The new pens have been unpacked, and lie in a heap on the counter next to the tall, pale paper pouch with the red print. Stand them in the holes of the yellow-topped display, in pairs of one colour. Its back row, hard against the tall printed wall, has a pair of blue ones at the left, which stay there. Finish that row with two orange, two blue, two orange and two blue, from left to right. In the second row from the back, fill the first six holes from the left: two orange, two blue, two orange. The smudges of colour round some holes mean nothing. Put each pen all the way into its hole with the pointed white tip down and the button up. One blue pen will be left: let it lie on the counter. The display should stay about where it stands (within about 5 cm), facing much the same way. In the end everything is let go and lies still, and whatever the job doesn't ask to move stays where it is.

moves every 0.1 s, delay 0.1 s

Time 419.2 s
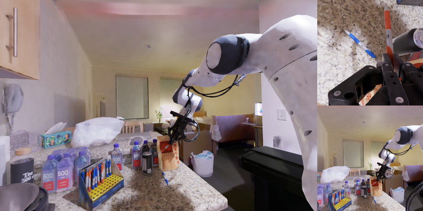C500 R517558431447581474423468556012e566463335

hold
hold
hold
R492500501506496503490
R484500501512491505490
R476498500518487508490
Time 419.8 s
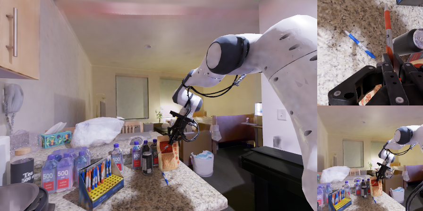C500 R516558431447581474423467554012e566463335

R472497498521485510490
R471495494522484511490
R472493491523484511490
R473491489524485510490
R473490487524485510490
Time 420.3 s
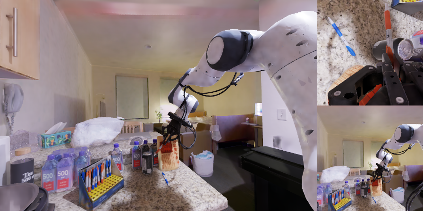C500 R506558431443580482419449528012e565461333

R473490485524485509490
R474490483524485508490
R476491482525486508490
R476491481525486507490
R478492479525486507490
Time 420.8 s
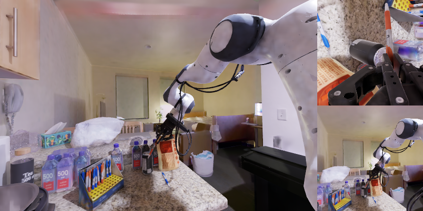C500 R495554428438578491422437496012e565458327

R478492477525486506490
R479493476526486505490
R479493475526487505490
R480494473526487504490
R481495472526487503490
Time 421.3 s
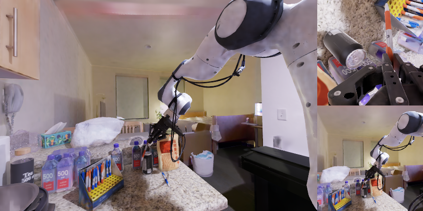C500 R483552422432573500432437463012e564454320

R481497471527488503490
R481498470527488502490
R481500468527488501490
R482501467527488501490
R482503467528489500490
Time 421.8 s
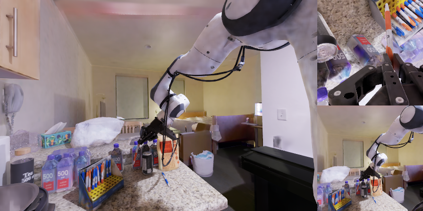C500 R471550413427568509445449434012e563451313

R482505468528489499490
R480507469528490498490
R477508471528490498490
R474510477526491497490
R471513484524492496490
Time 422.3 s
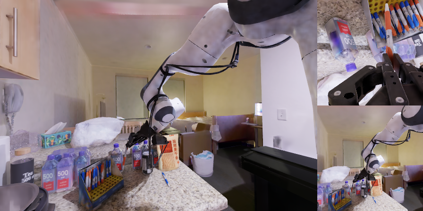C500 R458550401422561518458472413012e560451309

R474515491520494496490
R473517500517496496490
R474519507514498496490
R477519510512499496490
R481520511510500496490
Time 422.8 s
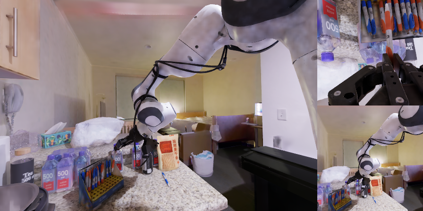C500 R446552396420556522467490406012e556452310

R485519510507501496490
R490518510506501496490
R494516508505502496490
R497515508504502495490
R499515507503502495490
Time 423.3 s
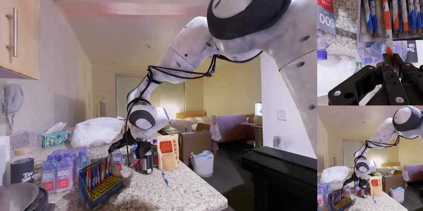C500 R438555398420554524469496405012e550456316

R500515506503502495490
R500515506503502495490
R500515506503502495490
R502514505503502495490
R505513504503502495490
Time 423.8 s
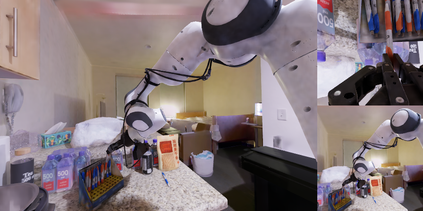C500 R435557400420554524469496405012e548458318

R507512503503502495490
R508511503503502496490
R508510502503502496490
R508510502503502496490
R507508501502502496490
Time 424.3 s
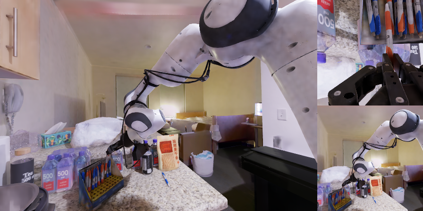C500 R435558400420555525468498405012e548459318

R505506500502501497490
R503502500
hold
hold
hold
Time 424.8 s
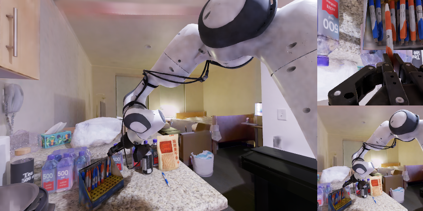C500 R436560400422557527467501405012e547459318

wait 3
R495501501
R491502502501499500490
R489503503
R490505503
R491508504
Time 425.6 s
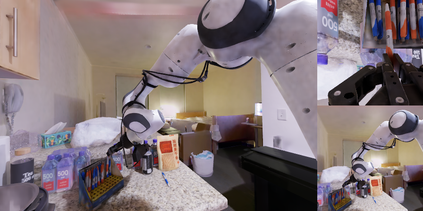C500 R435560401422557527468501405012e546460318

R492510504500499499490
R493511504
R493511504
R495509504
R496506504
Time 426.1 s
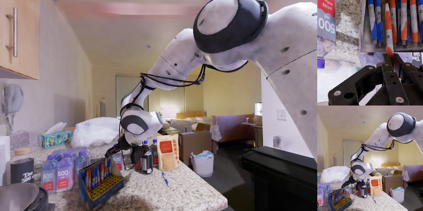C500 R433562401422557526469501405012e544461320

R497504503
R498503503
R498502502
R498502502
R498502501
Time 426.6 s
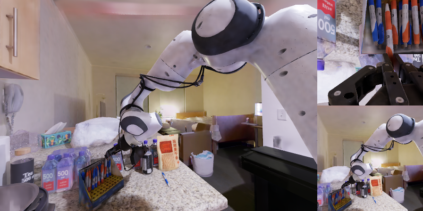C500 R432563402422557526469501405012e544462321

R499502501
hold
hold
hold
hold
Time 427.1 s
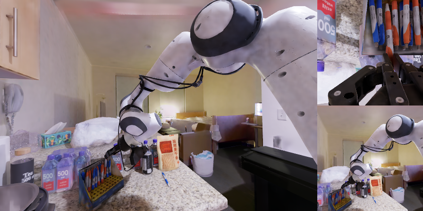C500 R432564402422557527469501405012e543463321

R500501500
R500503500
R500504500
R500505500
R499505500
R499505500
R499505500
R499506500
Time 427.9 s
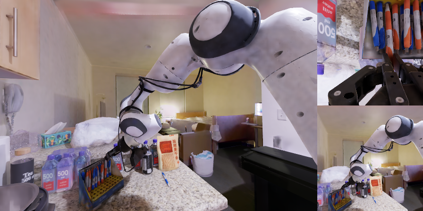C500 R432566402423558526469502405012e543463321

R499504500
R499502500
hold
R498498500
R498498500
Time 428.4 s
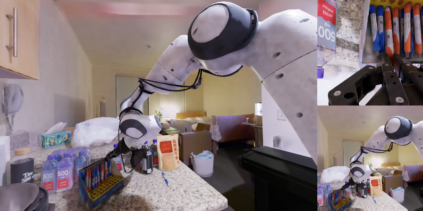C500 R432567402423558526469503405012e542464322

R498498500
hold
hold
hold
hold
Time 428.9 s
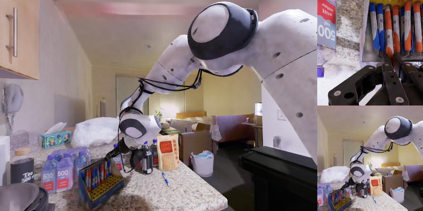C500 R432567402423558527469502405012e542464322

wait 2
R500503499
R499505499
R499507499
R499508499
R499507500
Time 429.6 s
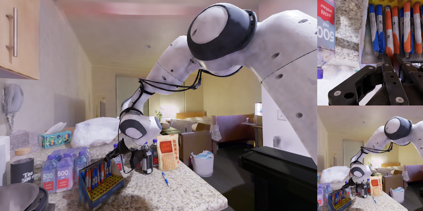C500 R431568402422557526469502405012e542464322

R499506501
R499504501
R499503500
hold
hold
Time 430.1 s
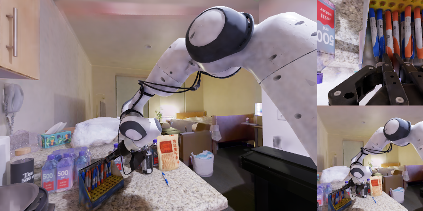C500 R431570402422557526469502405012e541465323

hold
R499500500501500500514
R499500500501500500505
R499500500501500500505
hold
